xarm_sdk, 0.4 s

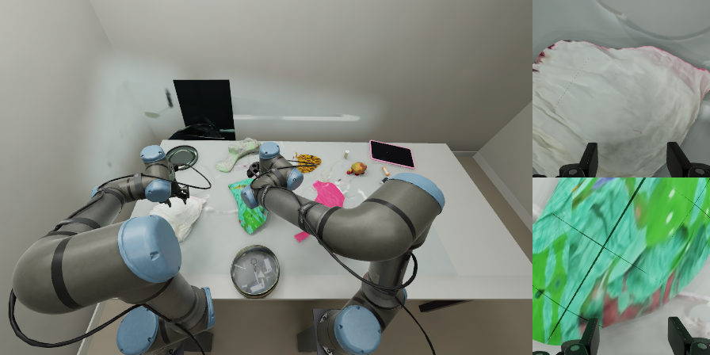R 522 -60 87, 0 0 -100, 78 -63 0, 60. L 478 344 106, 0 0 -100, 25 -97 0, 60. Camera -55 -34 976, 62 -2 -79, 0 -100 2
right.set_servo_cartesian([521.6, -60.5, 86.7, -179.8, 0.1, 51.2])
right.set_gripper_position(584)
left.set_servo_cartesian([477.5, 344.0, 106.5, -179.8, 0.0, 14.4])
left.set_gripper_position(583)

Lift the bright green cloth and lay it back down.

right.set_servo_cartesian([516.0, -26.5, 80.9, -179.7, 0.2, 51.1])
right.set_gripper_position(580)
left.set_servo_cartesian([477.5, 344.0, 106.3, -179.8, 0.0, 14.4])
left.set_gripper_position(580)
